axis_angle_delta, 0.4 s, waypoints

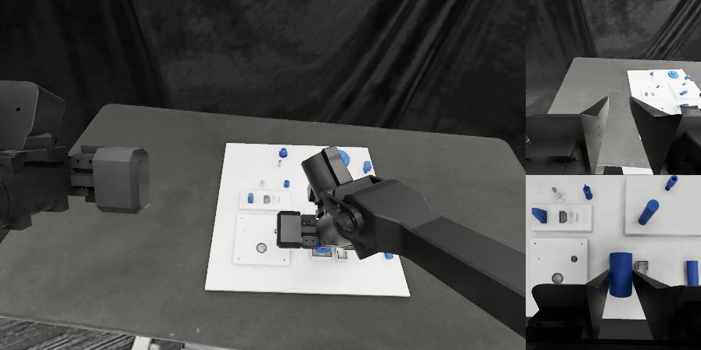R 396 -73 54, 35 2 -94, 6 -100 0, 30. L 351 249 283, 77 0 -63, 1 -100 1, 30. Camera 143 35 547, 62 3 -78, 8 -100 2

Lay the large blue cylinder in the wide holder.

right position: 0.0 0.0 -0.5; rotation: 0.67 0.51 0.54 0.4; gripper: 2.4
left position: 0.0 0.0 -0.1; rotation: -0.04 -0.92 -0.39 0.2; gripper: 3.0
